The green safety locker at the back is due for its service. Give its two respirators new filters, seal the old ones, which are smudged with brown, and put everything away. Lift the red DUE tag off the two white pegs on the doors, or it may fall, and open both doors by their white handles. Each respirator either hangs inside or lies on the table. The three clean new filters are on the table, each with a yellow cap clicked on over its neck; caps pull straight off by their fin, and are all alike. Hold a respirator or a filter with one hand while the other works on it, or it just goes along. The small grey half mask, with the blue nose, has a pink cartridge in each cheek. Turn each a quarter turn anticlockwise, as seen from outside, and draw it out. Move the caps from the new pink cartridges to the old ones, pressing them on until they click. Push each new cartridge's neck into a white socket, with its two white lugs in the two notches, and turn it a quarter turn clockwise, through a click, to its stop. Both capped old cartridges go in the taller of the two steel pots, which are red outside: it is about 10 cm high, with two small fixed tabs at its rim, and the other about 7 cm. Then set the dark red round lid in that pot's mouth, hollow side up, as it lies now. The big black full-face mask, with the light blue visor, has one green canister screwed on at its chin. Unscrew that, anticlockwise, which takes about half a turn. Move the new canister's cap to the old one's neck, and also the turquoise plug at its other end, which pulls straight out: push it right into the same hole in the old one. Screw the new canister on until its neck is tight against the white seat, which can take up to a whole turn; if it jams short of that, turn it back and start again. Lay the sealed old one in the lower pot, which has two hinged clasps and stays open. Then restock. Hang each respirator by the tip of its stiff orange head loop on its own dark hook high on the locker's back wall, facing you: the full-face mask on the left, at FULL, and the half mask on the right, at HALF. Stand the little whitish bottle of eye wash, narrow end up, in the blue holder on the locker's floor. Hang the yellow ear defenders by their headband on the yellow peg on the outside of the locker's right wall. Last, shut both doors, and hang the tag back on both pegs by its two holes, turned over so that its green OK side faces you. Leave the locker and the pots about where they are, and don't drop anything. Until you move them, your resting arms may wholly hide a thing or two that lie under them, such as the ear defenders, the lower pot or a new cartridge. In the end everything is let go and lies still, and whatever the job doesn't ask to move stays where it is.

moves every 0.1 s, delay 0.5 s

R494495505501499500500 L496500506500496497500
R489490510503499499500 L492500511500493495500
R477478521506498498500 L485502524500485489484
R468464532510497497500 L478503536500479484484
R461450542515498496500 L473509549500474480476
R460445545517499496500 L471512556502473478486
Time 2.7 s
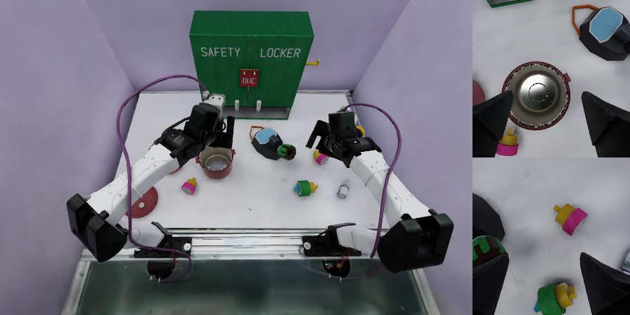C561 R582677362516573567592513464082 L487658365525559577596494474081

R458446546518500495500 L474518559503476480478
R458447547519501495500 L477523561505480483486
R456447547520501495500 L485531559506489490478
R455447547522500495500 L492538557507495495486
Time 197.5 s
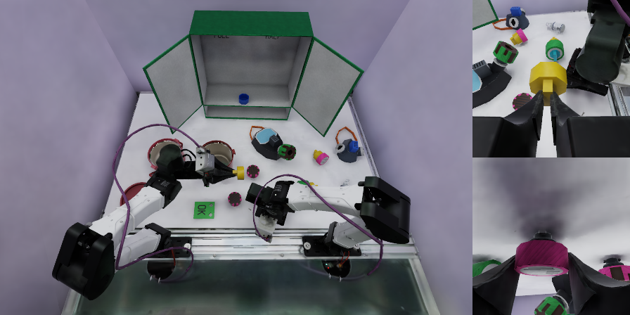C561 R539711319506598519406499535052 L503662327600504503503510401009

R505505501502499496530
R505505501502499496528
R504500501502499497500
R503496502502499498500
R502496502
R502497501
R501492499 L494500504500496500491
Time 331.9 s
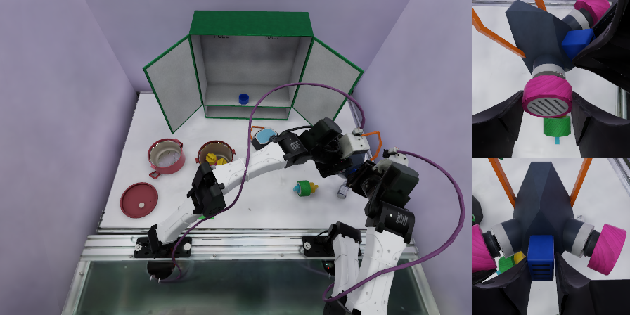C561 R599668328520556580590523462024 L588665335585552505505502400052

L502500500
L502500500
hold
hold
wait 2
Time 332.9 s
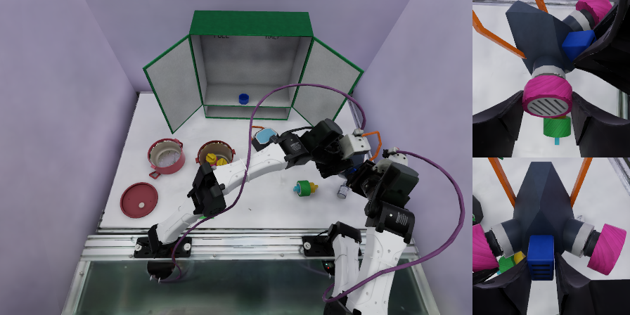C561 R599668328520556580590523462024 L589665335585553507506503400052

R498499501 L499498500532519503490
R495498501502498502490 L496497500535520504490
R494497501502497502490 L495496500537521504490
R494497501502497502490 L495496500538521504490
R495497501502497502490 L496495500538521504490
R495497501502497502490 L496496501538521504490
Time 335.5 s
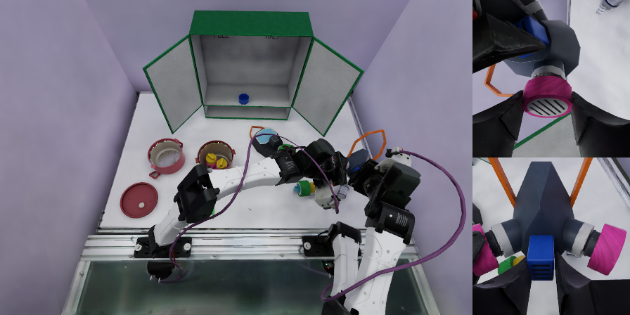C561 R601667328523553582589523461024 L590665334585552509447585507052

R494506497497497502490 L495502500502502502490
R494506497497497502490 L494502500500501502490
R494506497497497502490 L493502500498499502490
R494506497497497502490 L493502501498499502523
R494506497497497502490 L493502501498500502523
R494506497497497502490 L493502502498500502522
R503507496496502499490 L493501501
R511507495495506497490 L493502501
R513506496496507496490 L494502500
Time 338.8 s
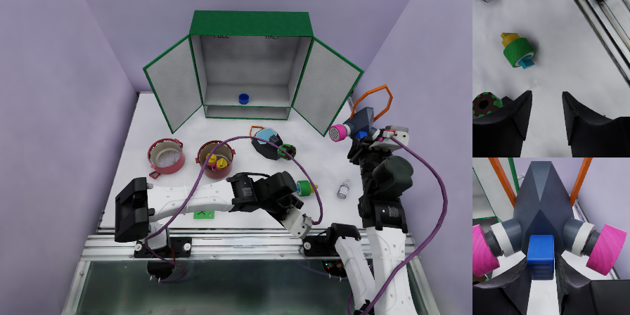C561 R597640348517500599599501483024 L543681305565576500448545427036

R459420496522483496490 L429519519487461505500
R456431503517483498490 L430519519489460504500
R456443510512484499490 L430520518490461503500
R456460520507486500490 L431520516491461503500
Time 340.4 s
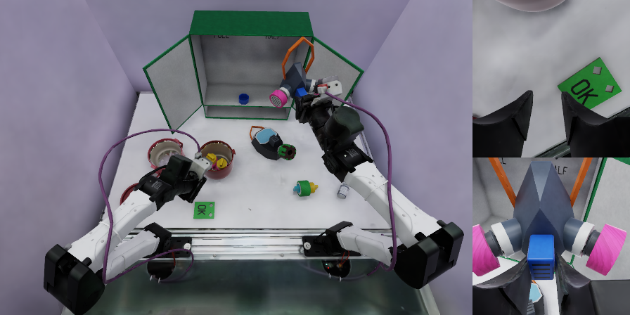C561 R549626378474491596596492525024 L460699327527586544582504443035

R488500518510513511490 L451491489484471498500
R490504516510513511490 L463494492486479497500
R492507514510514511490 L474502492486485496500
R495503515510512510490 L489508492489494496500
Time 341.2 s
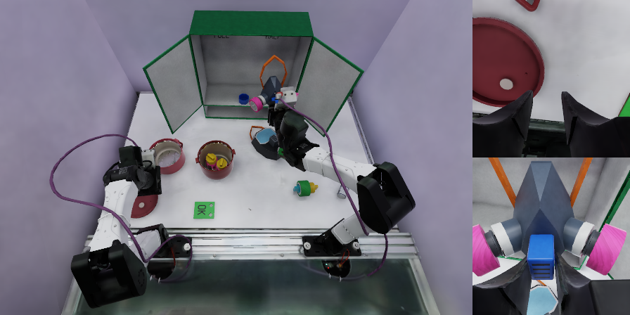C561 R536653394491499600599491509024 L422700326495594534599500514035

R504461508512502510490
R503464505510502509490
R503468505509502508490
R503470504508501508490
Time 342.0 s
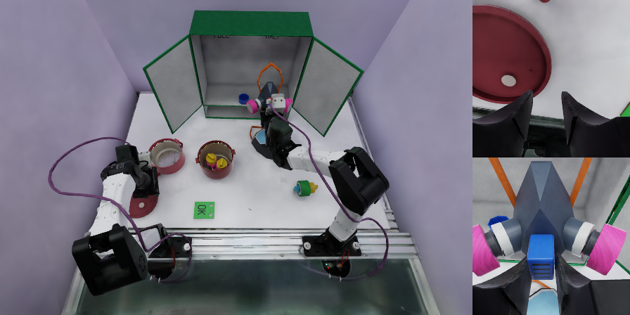C561 R534663400501498600600493499024 L420702324496596527598499519035

R502491499
R502495499
R500496498
R499496498
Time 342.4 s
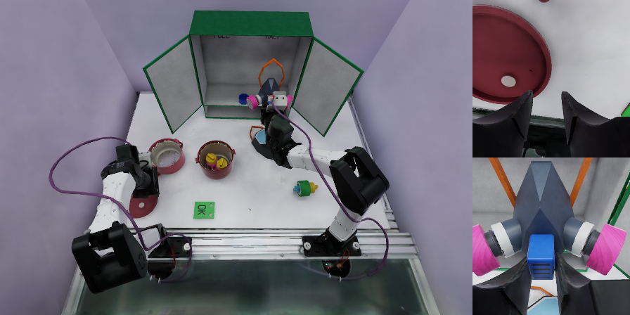C561 R534658401502493600600497498024 L420702324496596526598499518035

R499497498
R499498498
R499501499
R498504500
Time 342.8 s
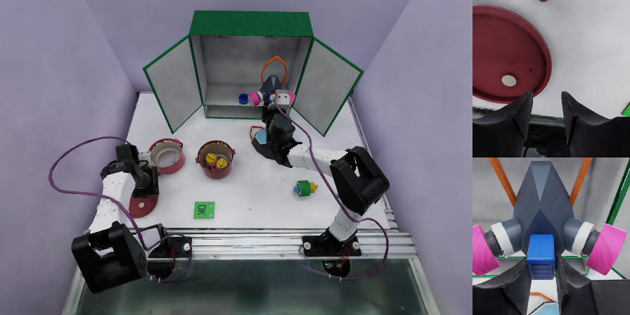C561 R535657401504491600600499496024 L420702324496597526598499517035

R498505500
R498505500
R498505500
R498505500
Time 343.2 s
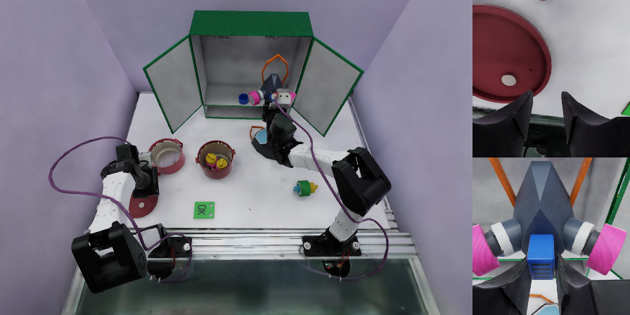C561 R535654401504490599600500496024 L421702324497597526598499517035

R499505500
R499505500
R499505500
R500504500
R500504500
R500503500
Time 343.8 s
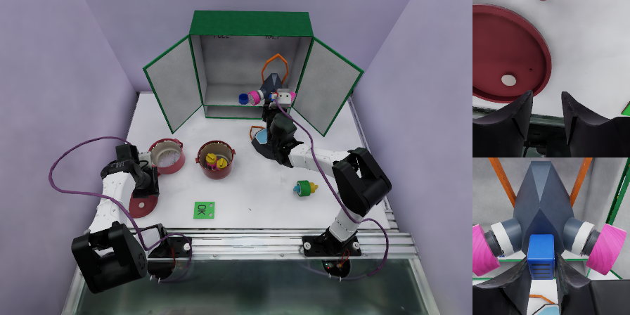C561 R535654401503490599600500497024 L421702324497597526598499517035

R500503500
R500503500
R500503502
R500503505
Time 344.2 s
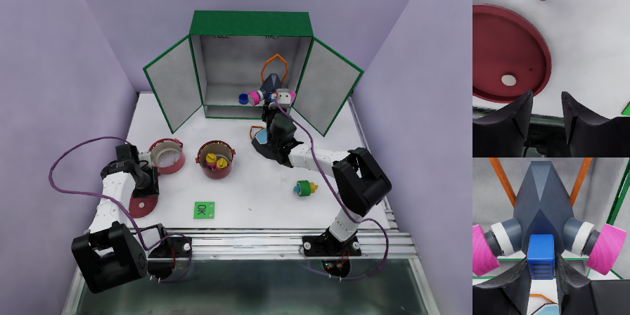C561 R535655401503490599600500497024 L421702324497597526598499517035

R500503511500501500490
R501503517
R501503525501501500490
R501503529
R500501531
R499500532
R498497532
R499496532501500501490
R499496531 L500504502502500500500
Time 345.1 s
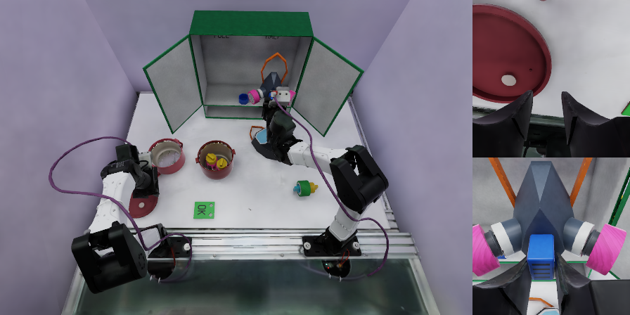C561 R535655404503490599600499497024 L421702324497597526598499517035

R500496531 L499509504504500500500
R500496528 L499516508505500501500
R500496525 L500522508505500501500
R499496521 L499523508505500501500
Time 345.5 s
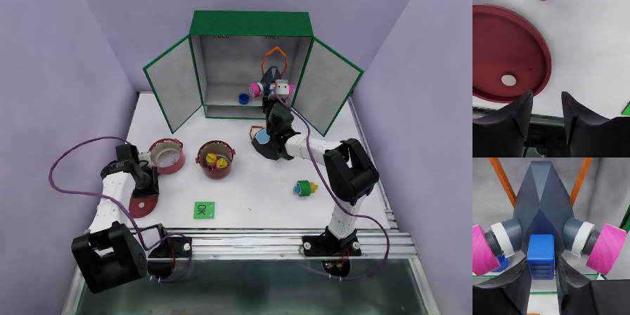C561 R536655413504490599600499496024 L421702324497597526598499517035

R499498515 L499517507504500501500
R498498514 L499515507503499500500
R499499513 L499514506
R500497515 L500516504
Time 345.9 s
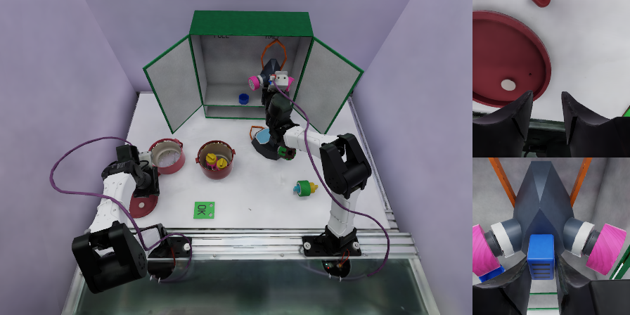C561 R536654421504489599600499496024 L420704325496596528598499517035

R501497515 L500516502
R502497513 L501513501
R501496513 L500511501
R501496513 L501511500
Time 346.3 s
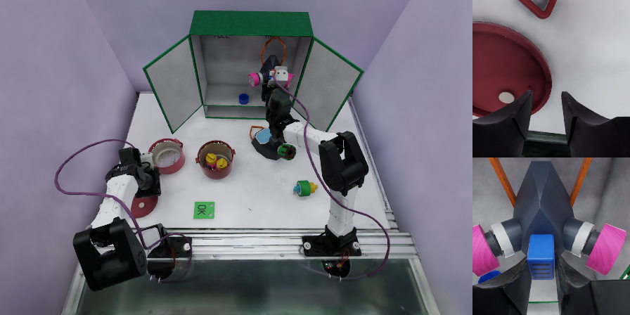C561 R536653425504490599600499496024 L420708327496595531599499517035

R500496511 L501510499
R501497508 L502509498
R501498506 L502508497
R501498506 L502507497
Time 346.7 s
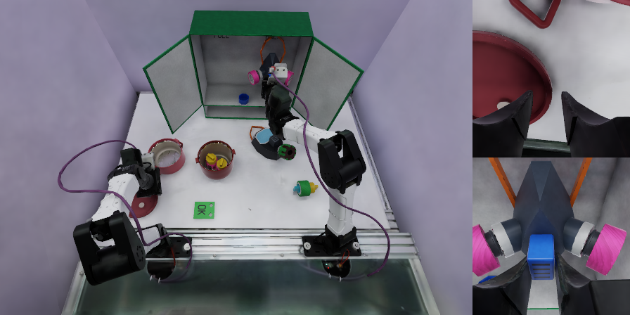C561 R536652428503490599600499496024 L419711329496595531599499517035

R501498506 L502507496
R501498506 L502507496
R501498505 L502506497
R501498503 L501503499
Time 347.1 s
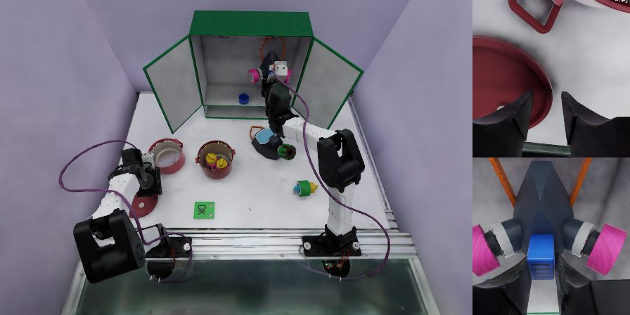C561 R536652429503491600600498497024 L419711329496595532599499517035

R500497501
R500496500
R500496500
R500497499
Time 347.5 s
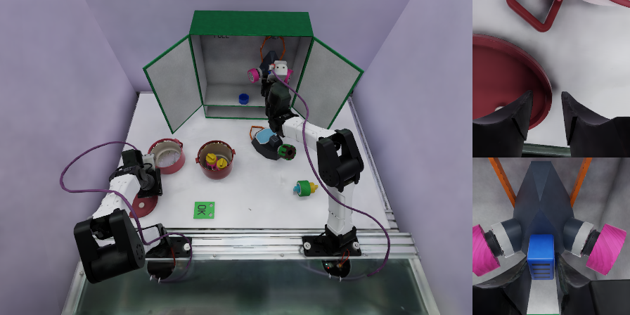C561 R536652430503491599600499496024 L420713328496595531598499518035

R500498499
R500498499
R500498499
R500498499
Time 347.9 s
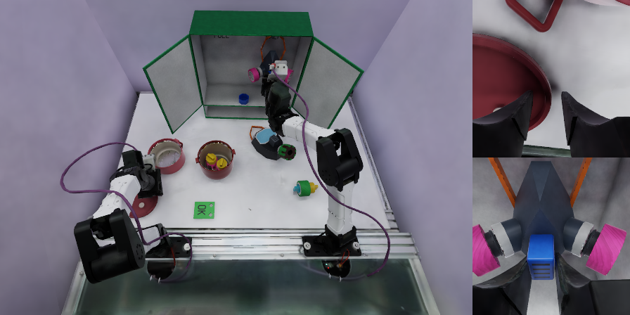C561 R536652431504490599600500496024 L420713329496595532598498518035

R500498499
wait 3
R500500501 L500500499500501500465
R500500502 L500500499500501500465
R500500506 L500500499500501500479
R501500509 L500500500500500500494
R501500513 L500500500500500500494
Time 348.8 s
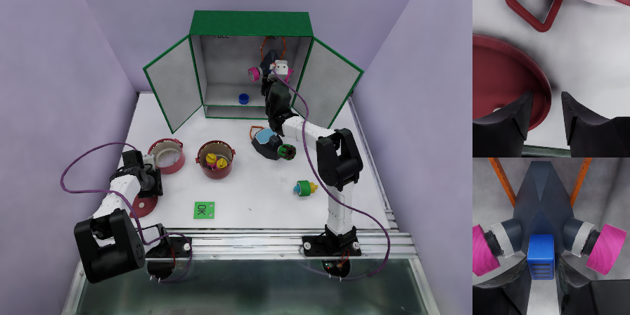C561 R536652431504490599600500496024 L420713329496595532598498518035

R502503515 L500500500500500500494
R502506517
R501509518497499498490
R500511517497499497490
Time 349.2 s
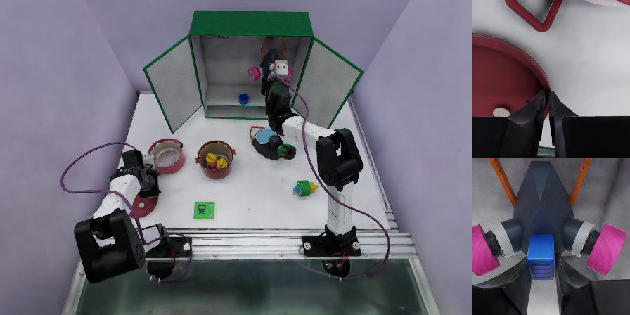C561 R536651431504489599600501496024 L420713329496595532598498518007

R499512517496498497490
R499512515496498497490
R499511515496498497490
R499511511496499497490
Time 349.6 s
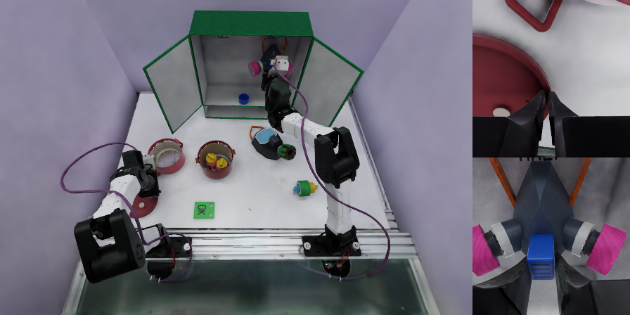C561 R536648435505486599600502495024 L420713329496595532598498518007

R499512509496499497490
R499517505496499497490
R499521504496499497490
R499519503496499497490
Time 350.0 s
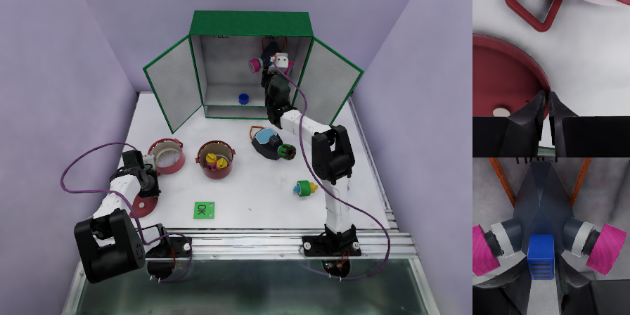C561 R537649439505485599600502495024 L420713329496595532598498518007

R499520503496499498490
R500520502497499498490
R500521502497499498490
R500521502497499498490
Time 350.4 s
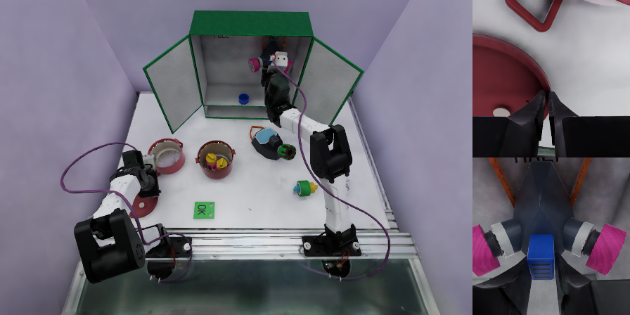C561 R537650441505486599600502495024 L420713329496595532598498518007

R500523501497499498490
R500525501497499498490
R500525501497499498490
R500526500496499497490
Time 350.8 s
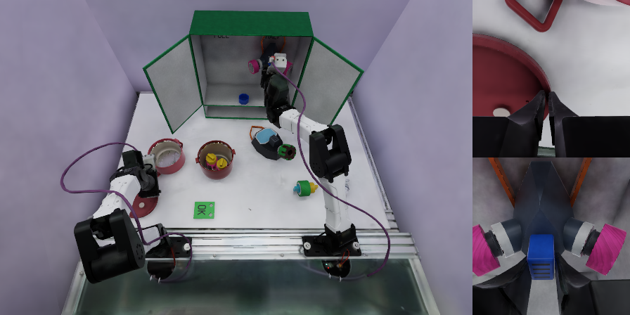C561 R536652442505486599600502495024 L420713329496595532598498518007

R501525500496499497490
R501523500495499497490
R501522500496499497490
R501521500496499497490
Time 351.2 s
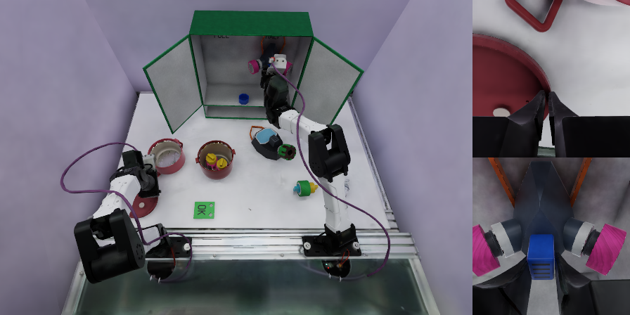C561 R536652442505485599600502495024 L420713329496595532598498518007

R500521500496499497490
R500520500496499497490
R501517501496499498490
R500517500496500498490
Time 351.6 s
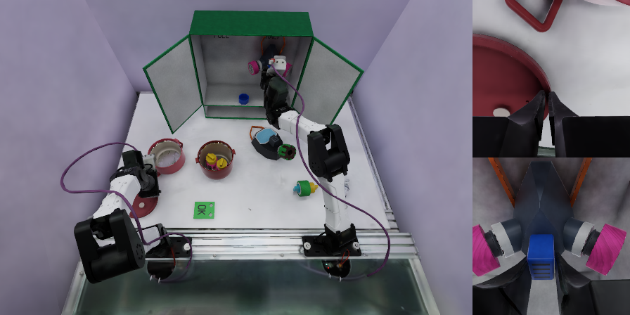C561 R536653442505485599600502495024 L420713329496595532598498518007

R500516500495500498490
R500516500495501498490
R500516500495501498490
R500516500495501498490
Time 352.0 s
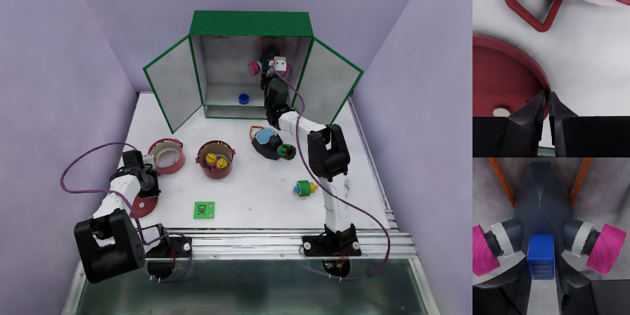C561 R536654442504485599600502496024 L420713329496595532598498518007

R501515500495501498490
R501515500495501498490
R501515500495501498490
R500515500495501498490
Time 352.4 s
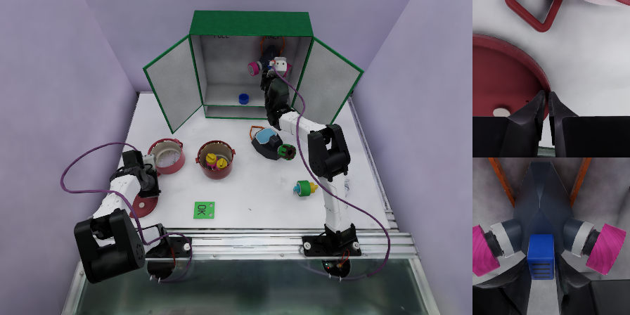C561 R536654442503484599600502497024 L420713329496595532598498518007

R501514500495501498490
R501511501496500498490
R501508501
R500508501
R499508500
R499507500
R499507500
R499507500
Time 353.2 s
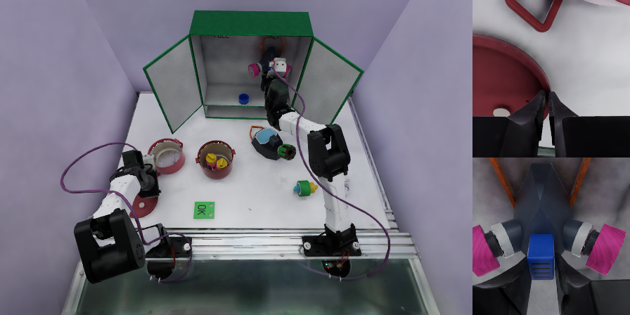C561 R537656442504486599600501497024 L420713329496595532598498518007

R500507500
R500506501498500499532
R500506500498500499532
R499505500498500500530
R500488500504500502500
R500472501509500504500
R500468501511500505500
R500468501511500505500
R498470496510500505500 L500494499
R496474492508500504500 L500488499
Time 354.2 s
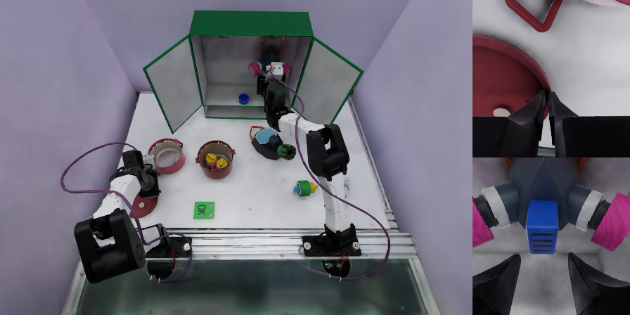C561 R537666442503497600600496497055 L420713329496595532598498518007

R496477484506500503500 L500478499
R497479476505499502500 L499469501
R496476467505499502500 L497467505
R494468462506499503500 L496471505
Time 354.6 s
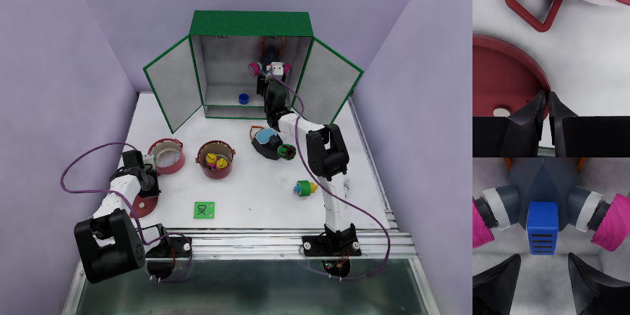C561 R537664442503495600600497497055 L420713329496595532598498518007

R494466457507499503500 L497481501
R494469453507499503500 L498488500
R496475450505500502500 L498490502
R496480450504500502500 L497490505502500502494
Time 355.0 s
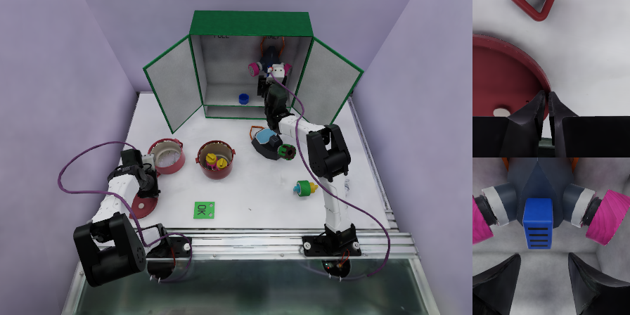C561 R537665439504493600600497496055 L420709328497595531598497518007

R498485454498498500500 L496489506503500503494
R500490457493496498500 L495489507503500503494
R504499465483494495500 L495490507503500503494
R506511469474492492500 L496494504
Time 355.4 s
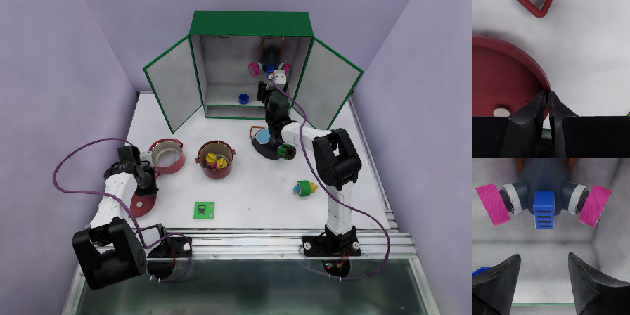C561 R536660427502492600600499497055 L421706327498595530598497518007

R504525472466489490500 L497498501
R502536472460486488500 L498501499
R501538472458485488500
R504536470458485488500
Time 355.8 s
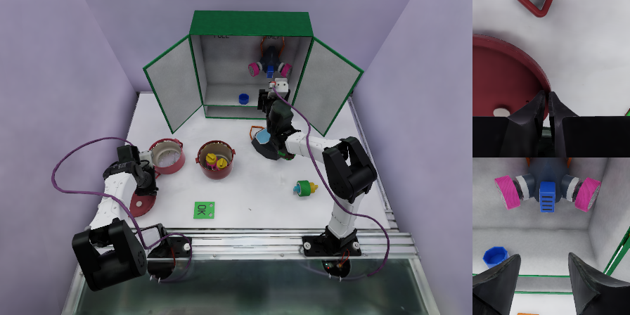C561 R536657414501494600600498499055 L421704328497595531598497518007

R506535465457485489505
R506535463457485489505
R506538461456485489500
R506547460454484487500
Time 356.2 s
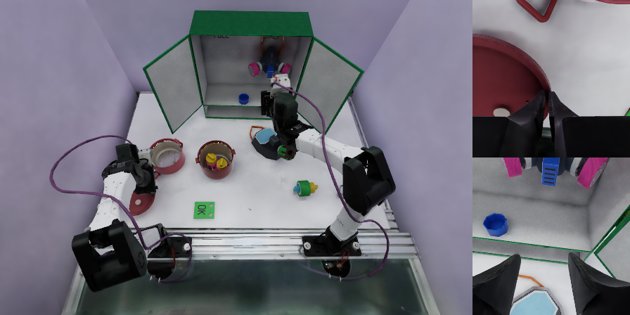C561 R537660406493521598599490509055 L420703328496595532598498518007

R508551456452484486500
R510547454452483485500
R512541452454484486500
R513536451455484487500
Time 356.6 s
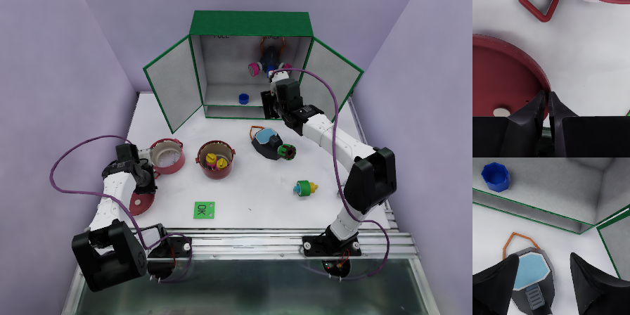C561 R538664401486552584596486525059 L420703328496595532598498518007

R513535454459486489500
R512533457464487490500
R510528464472491493500
R508520471480493495500
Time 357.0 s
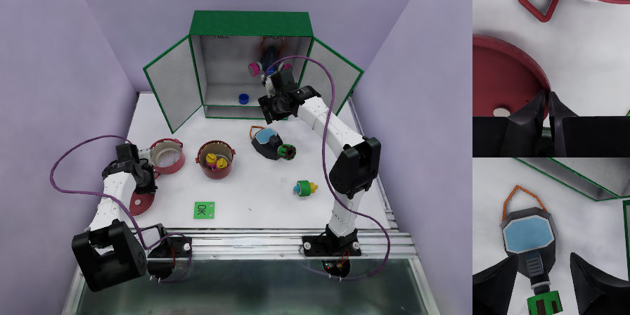C561 R539674395485581556590488541059 L420703328496595532598498518007

R505510480487496498500
R503503486492497500500
R502502490494498500500
R502502491494498500500
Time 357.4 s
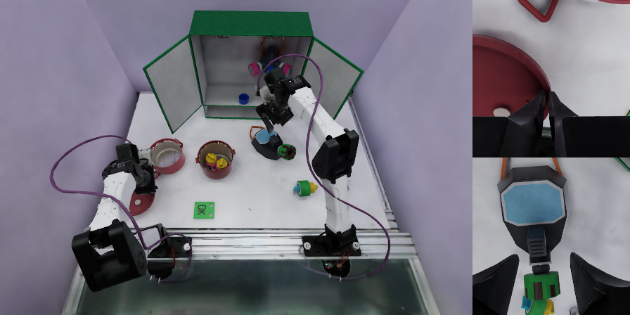C561 R540684388490596526584494554059 L420703328496595532598498518007

R502502491495498500500
R502502492495498500500
R501503493495498500500
R501503495496499500500
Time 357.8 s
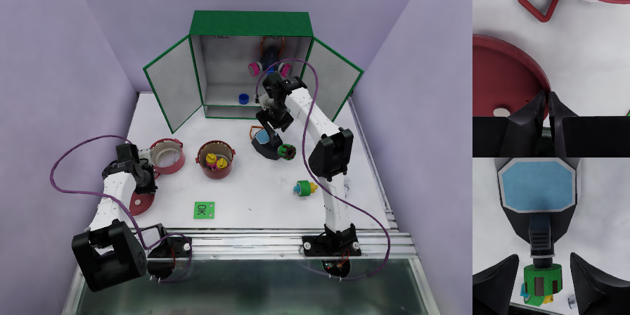C561 R541687384492598517582497557059 L420703328496595532598498518007

R501502497
R501501499
hold
hold
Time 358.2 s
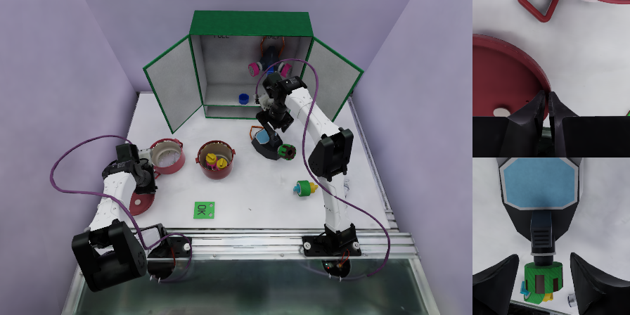C561 R542687382492599515582498558059 L420703328496595532598498518007

hold
hold
L502493495500501500494
L503486490500503500494
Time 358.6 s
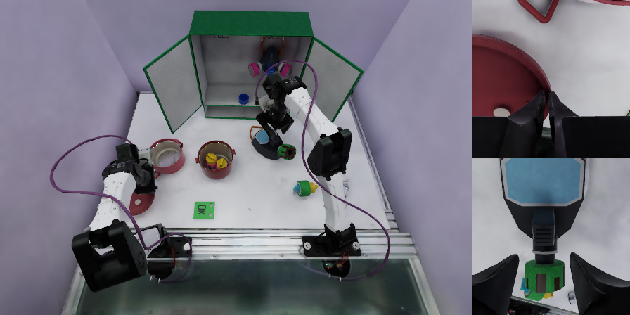C561 R542688381492599511581500558059 L420703329496595532598499518007

L513471484499509500494
L523458479499515499494
L540450483498524499494
L551448485497529499494
L562456488495532498494
L564461491494531499494
L563467497493529499494
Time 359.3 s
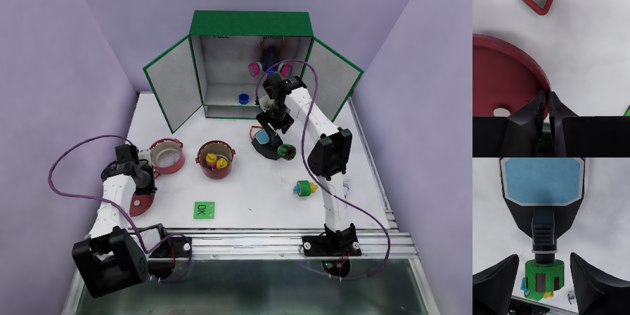C561 R542688381492599511581500558059 L421700326496594533599499514007

L562471503494527500494
R500503500501501501500 L561475510495526501494
R500507500502501502500 L561477514497526501494
R501515499503501503500 L561481520498526501494
